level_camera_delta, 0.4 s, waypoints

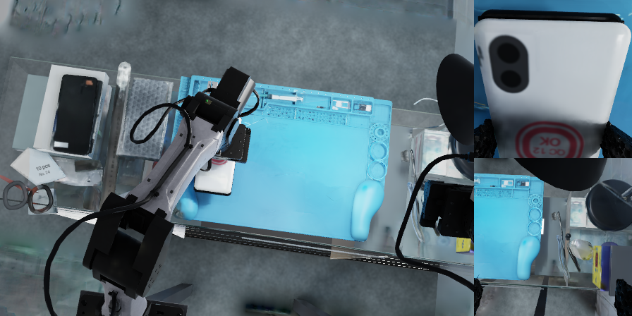R 327 820 99, 5 88 48, 99 0 -10, 94. L -37 1083 220, 1 100 1, 99 -1 -14, 74. Camera 1142, 0 98 18, 100 0 0

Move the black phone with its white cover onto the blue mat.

R500500500 L504523496497498502489
